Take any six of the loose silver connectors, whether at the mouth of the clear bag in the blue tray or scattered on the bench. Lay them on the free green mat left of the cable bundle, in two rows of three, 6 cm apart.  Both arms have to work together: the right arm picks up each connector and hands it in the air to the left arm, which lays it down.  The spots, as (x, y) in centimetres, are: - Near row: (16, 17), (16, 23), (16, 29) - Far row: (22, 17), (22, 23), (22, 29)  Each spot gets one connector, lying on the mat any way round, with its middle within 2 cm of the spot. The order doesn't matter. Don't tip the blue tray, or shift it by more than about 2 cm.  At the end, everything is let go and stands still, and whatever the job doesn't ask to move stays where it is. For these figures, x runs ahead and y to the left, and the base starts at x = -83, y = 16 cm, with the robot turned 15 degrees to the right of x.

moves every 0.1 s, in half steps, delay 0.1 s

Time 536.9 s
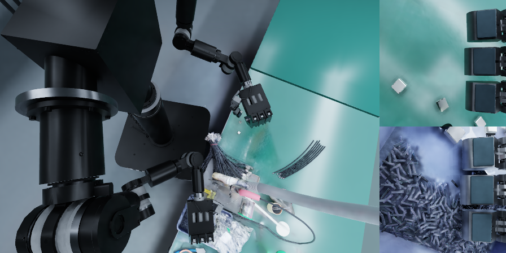C571 R517730215499599511559491581019e448671248 L569714332502599512583505444023e491667414 E500550

hold
hold
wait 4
R500502498502500498500
hold
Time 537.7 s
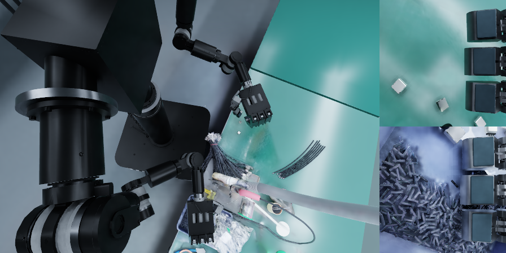C571 R517730215500599512558490581019e447671248 L569714332502599512583505444023e491667414 E500550

R498504498504500497494
R500504500505500497494
R498504500505500497500
R498504500505500497500
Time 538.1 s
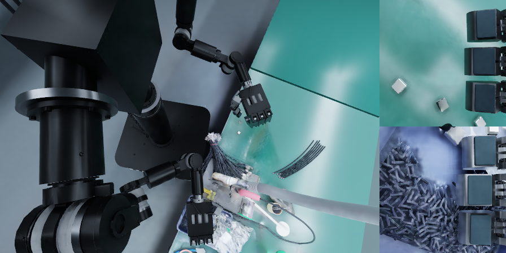C571 R517730215503599515558486580012e446671247 L569714332502599512583505444023e491667414 E500550

R500502500505500497500
R500502500505500497500
hold
hold
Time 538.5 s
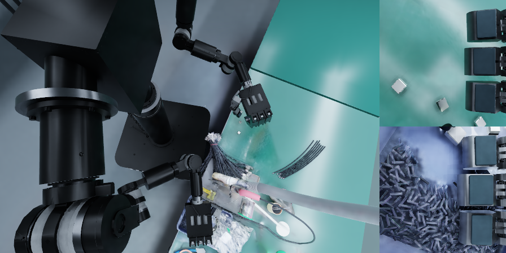C571 R517731215506598519558482580012e444671246 L569714332502599512583505444023e491667414 E500550

hold
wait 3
R498492498
R498484498
R483468485500498500500
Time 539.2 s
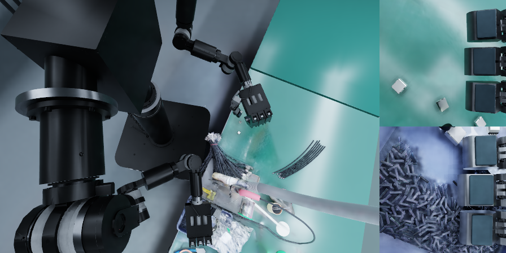C571 R517730215505598519558481580012e443671244 L569714332502599512583505444023e491667414 E500550

R467454470500496500500
R444466446500494500500
R426480429500492500500
R426496429498492500500
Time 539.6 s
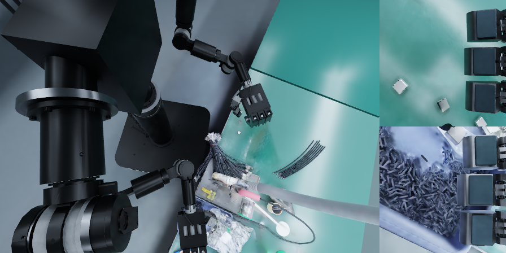C571 R508722207505598520554481582012e432671236 L569714333502599512583505444023e490667414 E500550

R434506438498492500500
R457512462
R480514484
R495512495
